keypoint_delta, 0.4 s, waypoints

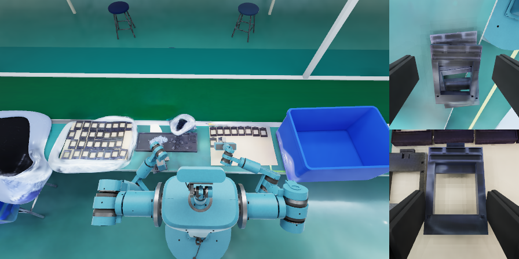R 198 1372 684, -2 83 56, 100 2 1, 51. L -235 1362 521, 1 100 0, 27 0 -96, 65. Camera 1403, -1 86 51, 100 1 0

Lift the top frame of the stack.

R504504503511501500489500499 L499506500502500494501501503
